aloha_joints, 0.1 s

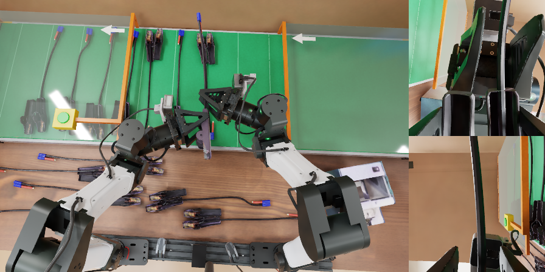R joints 15 107 53 53 -53 90, 415 0 220, 39 92 -1, -2 0 -100, 34. L joints -19 95 36 54 48 -94, 348 0 210, 39 -92 -5, 15 1 99, 56. Camera 145 3 858, 25 -1 -97, 3 -100 2
[-0.329, 1.661, 0.634, 0.942, 0.843, -1.642, 0.59, 0.260, 1.872, 0.923, 0.926, -0.917, 1.564, 0.36]

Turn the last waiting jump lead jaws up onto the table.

[-0.327, 1.639, 0.635, 0.927, 0.845, -1.638, 0.43, 0.240, 1.856, 0.913, 0.923, -0.937, 1.560, 0.38]
